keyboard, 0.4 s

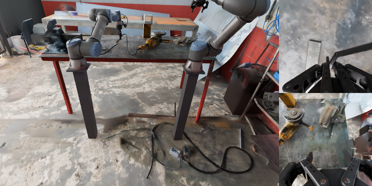R 543 193 1640, 0 89 46, 100 -1 1, 88. L -235 572 2090, 8 100 2, 29 0 -96, 10. Camera 1493, 1 57 82, 100 -2 0

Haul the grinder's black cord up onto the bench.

L> f3 x10
